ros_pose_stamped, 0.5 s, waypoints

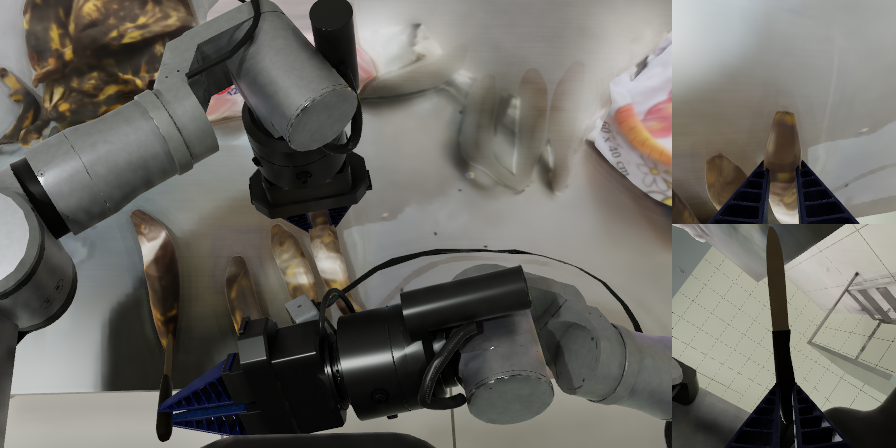R 171 70 160, -12 92 -37, -73 -33 -59, 12. L 376 -79 19, -16 -20 -97, 14 -97 18, 21. Camera 154 9 856, 25 -12 -96, -3 -99 11
right_pose: {position: {x: 0.1712, y: 0.0701, z: 0.1597}, orientation: {x: -0.769, y: 0.304, z: 0.270, w: 0.494}}
right_gripper: {position: 0.0117}
left_pose: {position: {x: 0.3762, y: -0.0786, z: 0.0193}, orientation: {x: 0.990, y: 0.062, z: -0.088, w: 0.096}}
left_gripper: {position: 0.0214}

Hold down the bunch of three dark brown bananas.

right_pose: {position: {x: 0.1714, y: 0.0700, z: 0.1598}, orientation: {x: -0.768, y: 0.304, z: 0.270, w: 0.494}}
right_gripper: {position: 0.0000}
left_pose: {position: {x: 0.3741, y: -0.0711, z: 0.0198}, orientation: {x: 0.988, y: 0.081, z: -0.085, w: 0.097}}
left_gripper: {position: 0.0150}
